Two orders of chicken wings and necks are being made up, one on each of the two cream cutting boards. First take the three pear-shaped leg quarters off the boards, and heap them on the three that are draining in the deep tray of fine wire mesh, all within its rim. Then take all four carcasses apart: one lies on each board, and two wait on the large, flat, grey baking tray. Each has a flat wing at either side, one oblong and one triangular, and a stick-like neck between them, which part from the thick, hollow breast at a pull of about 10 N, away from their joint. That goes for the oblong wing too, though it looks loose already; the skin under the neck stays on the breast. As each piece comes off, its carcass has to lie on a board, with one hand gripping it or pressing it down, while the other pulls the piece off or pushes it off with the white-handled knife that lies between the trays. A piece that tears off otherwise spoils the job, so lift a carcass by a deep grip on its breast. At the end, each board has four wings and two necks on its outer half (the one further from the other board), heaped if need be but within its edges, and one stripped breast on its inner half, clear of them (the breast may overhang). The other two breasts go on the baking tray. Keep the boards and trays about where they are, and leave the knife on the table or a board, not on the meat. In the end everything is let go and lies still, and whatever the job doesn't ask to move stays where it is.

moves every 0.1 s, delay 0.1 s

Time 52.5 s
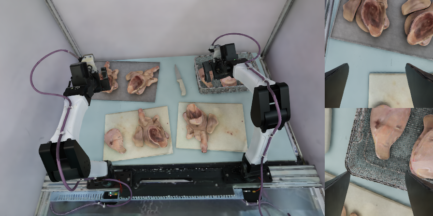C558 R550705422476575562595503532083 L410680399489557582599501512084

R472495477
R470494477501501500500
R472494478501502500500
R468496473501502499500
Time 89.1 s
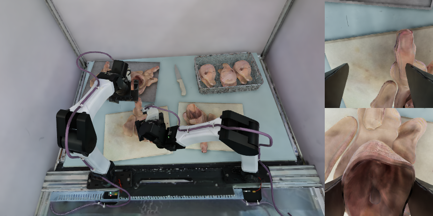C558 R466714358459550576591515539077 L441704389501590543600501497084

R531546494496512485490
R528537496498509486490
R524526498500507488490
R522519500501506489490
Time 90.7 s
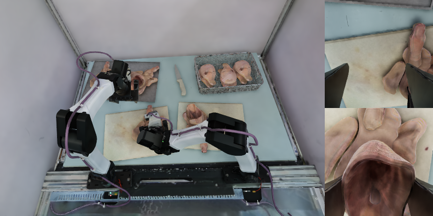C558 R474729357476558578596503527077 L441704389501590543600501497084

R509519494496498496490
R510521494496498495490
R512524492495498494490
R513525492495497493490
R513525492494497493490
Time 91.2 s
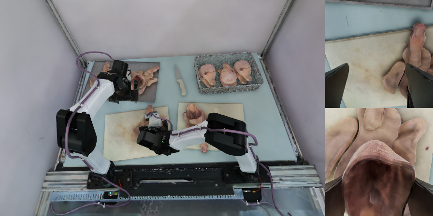C558 R474729357476557578596504527077 L441704389501590543600501497084

R513525492494497493490
R513525492494497493490
R513525492494497493490
R513525492494497493490
R513525492494497493490
R513524492494497493490
R512523492494497493490
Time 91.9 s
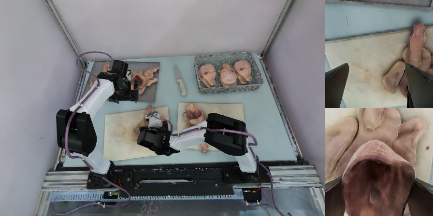C558 R474730357476557578596504527077 L441704389501590543600501497084

R512521491494497493490
R511520491494497493490
R511520491494497492490
R511519491494497492490
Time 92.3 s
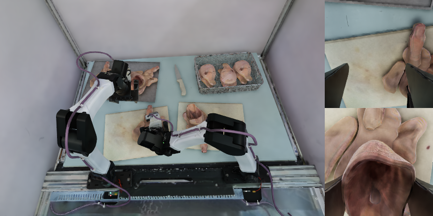C558 R474730356475557579596505527077 L441704389501590543600501497084

R511519491494497492490
R511518491495497492490
R510517492495497493490
R510520489494496493490 L513508500
R510522486493495492490 L525516500500499500500
R510524483492494492490 L533521500
R510523484492495492490 L540524502501497500478
R511523485493495492490 L539523504502495500478
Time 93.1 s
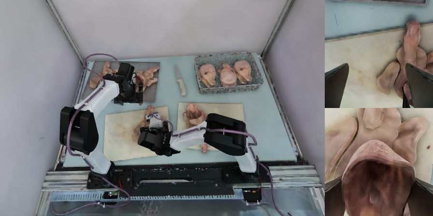C558 R474730356475557579596505527077 L449710388502592540600501494078

R511523485493495492490 L535519507503493500484
R511523485492495492490 L533522507503493499500
R511523485492495492490 L530523507504493499500
R511523485492495492490 L527522507504494499500
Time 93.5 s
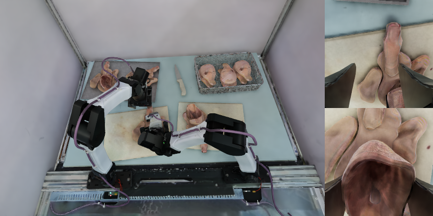C558 R474730356475556579596505527077 L459716388501592540600501496063

R511523485492495492490 L519522506504495500500
R511523485492495492490 L513519507504495500500
R511523485492495492490 L508517506504496500500
R511523485492495492490 L505510506504497500500
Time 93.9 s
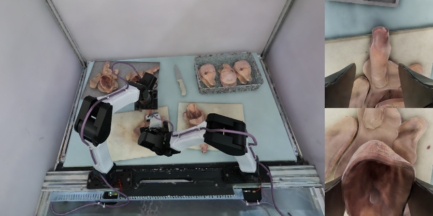C558 R474730356475556579596505527076 L464725388499592540600501499063

R511523485492495492490 L503509506503498500500
R511523485492495492490 L503507505503498500500
R511523485492495492490 L503508505503498500500
R511523485492495492490 L502510503
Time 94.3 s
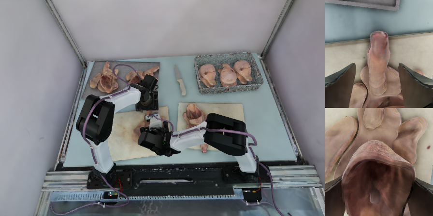C558 R474730356475556579596505527076 L465727389500591541600500500063

R511523485492495492490 L502510503
R511523485492495492490 L502509503
R511523485492495492490 L502507504
R511523485492495492490 L502504503
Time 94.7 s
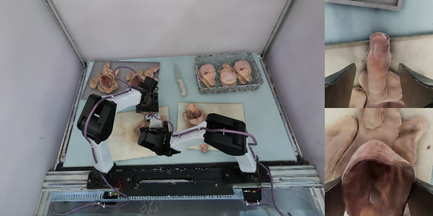C558 R474730356475556579596505527076 L465730389500591541600500501063

R511523485492495492490 L502501504
R511523485492495492490 L502500503
R511523485492495492490 L502500502
R511523485492495492490 L502500502
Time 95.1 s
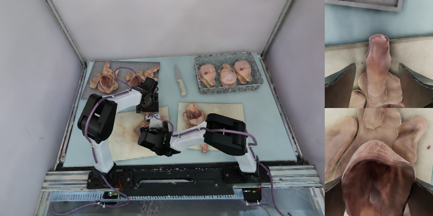C558 R474730356475556579596505527076 L465731389500591542600500501063

R511523485492495492490 L501500502
R511523485492495492490
R511523485492496492490
R511523485492496492490
